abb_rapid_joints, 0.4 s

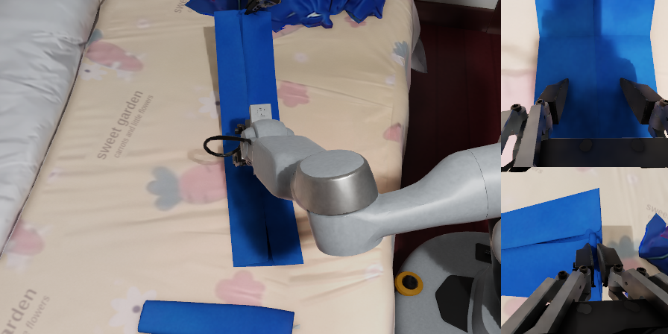R joints 17 36 -60 75 66 -42 -4, 711 -347 194, 62 6 -78, 43 -86 27, 9. L joints -15 -66 85 -73 -74 19 9, 569 -29 16, 27 -52 -81, -89 -45 -1, 63. Camera 275 777 1005, 23 -60 -76, -93 -36 0
T_ROB_R: MoveAbsJ [17.4,35.5,-60.2,75.2,66.4,-41.8,-3.6], vmax, fine, tool0;
T_ROB_R: g_MoveTo 9.4;
T_ROB_L: MoveAbsJ [-14.7,-66.1,85.0,-73.4,-74.2,19.0,8.6], vmax, fine, tool0;
T_ROB_L: g_MoveTo 63.0;

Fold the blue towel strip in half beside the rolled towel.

T_ROB_R: MoveAbsJ [31.8,35.3,-75.2,82.9,78.6,-41.7,4.6], vmax, fine, tool0;
T_ROB_R: g_MoveTo 0.0;
T_ROB_L: g_MoveTo 63.1;
